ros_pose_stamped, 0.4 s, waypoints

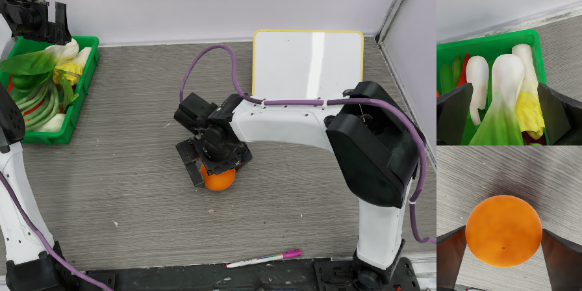R 246 -15 35, 26 12 -96, 43 -90 0, 89. L 622 406 162, 80 -14 -58, -24 -97 -10, 80. Camera -120 -3 723, 54 -2 -84, -5 -100 -1
right_pose: {position: {x: 0.2456, y: -0.0149, z: 0.0352}, orientation: {x: -0.965, y: -0.216, z: -0.142, w: 0.029}}
right_gripper: {position: 0.0892}
left_pose: {position: {x: 0.6224, y: 0.4055, z: 0.1625}, orientation: {x: 0.878, y: -0.130, z: 0.460, w: 0.014}}
left_gripper: {position: 0.0795}

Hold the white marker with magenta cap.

right_pose: {position: {x: 0.2351, y: -0.0244, z: 0.0952}, orientation: {x: -0.965, y: -0.215, z: -0.144, w: 0.031}}
left_pose: {position: {x: 0.6374, y: 0.4048, z: 0.1125}, orientation: {x: 0.894, y: -0.130, z: 0.428, w: 0.015}}
left_gripper: {position: 0.0802}
